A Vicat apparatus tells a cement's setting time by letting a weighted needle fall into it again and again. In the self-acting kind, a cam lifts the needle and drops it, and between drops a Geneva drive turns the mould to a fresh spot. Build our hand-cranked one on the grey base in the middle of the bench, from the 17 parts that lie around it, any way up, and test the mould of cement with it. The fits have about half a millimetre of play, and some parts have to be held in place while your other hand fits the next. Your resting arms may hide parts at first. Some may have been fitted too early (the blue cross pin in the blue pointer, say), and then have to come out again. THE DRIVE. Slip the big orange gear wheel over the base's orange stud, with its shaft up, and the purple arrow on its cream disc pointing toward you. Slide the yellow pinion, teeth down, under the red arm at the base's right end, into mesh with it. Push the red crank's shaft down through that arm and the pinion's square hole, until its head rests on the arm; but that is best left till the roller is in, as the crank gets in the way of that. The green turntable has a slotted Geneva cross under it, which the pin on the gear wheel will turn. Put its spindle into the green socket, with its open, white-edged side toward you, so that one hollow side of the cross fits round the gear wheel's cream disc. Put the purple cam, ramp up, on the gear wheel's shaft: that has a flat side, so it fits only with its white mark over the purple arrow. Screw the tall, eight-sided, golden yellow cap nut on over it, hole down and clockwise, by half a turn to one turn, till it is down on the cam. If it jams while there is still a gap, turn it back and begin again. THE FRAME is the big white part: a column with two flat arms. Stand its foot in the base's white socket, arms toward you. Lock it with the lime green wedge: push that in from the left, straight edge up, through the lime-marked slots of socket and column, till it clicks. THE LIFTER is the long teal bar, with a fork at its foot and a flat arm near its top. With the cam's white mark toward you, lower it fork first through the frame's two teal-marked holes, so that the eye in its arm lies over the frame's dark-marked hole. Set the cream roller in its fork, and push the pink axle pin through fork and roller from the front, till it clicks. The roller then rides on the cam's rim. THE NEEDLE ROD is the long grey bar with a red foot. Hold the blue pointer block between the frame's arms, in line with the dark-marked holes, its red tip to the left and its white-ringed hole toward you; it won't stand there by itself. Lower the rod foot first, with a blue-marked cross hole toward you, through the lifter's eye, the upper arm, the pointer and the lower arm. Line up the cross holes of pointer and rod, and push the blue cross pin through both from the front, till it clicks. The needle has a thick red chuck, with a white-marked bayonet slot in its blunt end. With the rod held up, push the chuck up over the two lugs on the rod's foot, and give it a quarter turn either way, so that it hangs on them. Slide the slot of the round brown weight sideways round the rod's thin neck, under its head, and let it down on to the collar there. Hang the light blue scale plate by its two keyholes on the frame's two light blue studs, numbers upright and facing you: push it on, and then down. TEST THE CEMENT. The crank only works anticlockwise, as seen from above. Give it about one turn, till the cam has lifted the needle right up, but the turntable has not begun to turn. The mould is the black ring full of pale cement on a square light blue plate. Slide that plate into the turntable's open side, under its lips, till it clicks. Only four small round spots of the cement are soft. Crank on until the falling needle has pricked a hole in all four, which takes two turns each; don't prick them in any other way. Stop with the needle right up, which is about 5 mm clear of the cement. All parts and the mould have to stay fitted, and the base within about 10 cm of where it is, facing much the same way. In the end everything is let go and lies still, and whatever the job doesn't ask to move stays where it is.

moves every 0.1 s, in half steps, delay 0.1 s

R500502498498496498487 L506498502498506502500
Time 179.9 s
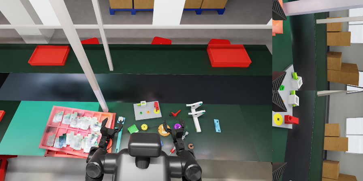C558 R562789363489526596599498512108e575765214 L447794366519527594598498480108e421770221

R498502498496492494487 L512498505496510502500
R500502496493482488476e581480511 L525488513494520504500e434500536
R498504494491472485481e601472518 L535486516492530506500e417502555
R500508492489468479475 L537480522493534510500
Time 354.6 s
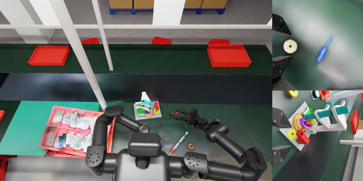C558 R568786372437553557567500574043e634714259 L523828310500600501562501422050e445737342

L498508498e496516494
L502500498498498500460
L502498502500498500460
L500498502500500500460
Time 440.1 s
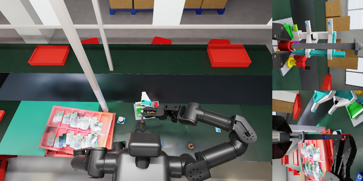C558 R502746355418551526470500405020e626698297 L503795355530525592595499470024e396775280

L500498500500520500490
L502498498500532500490
L500496500502536500490
L500498500502536500490
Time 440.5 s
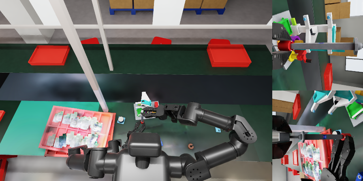C558 R502747355418552526470500405020e626698297 L504795355545525586589499454024e389768282

L498498500502536500490
L498500502502536500490
L498500502502536500490
L496500504502536500490
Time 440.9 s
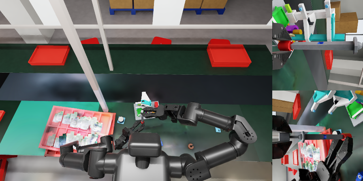C558 R502746354418551526470499405020e626698297 L504795354567524570573498431024e381757285

L496500504502536502490
L496500504502536502490
L496500504502536500490
L496500504502536500490
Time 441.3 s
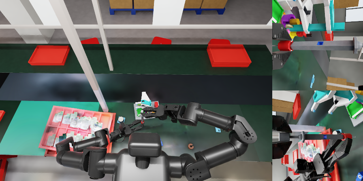C558 R502746354418551526470499405020e626698297 L504794354582524552554499416024e378752287

L496500504502536500490
L496500506502536500490
L498500506502536502490e517518521
L498502506502536502490e523522523
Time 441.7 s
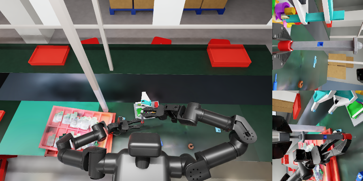C558 R502746354418551526470499405020e626698297 L504794354594523524525499403024e380752293

L496500506500536500490
L496500506500536500490
L498502506502536500490
L498502506502536500490
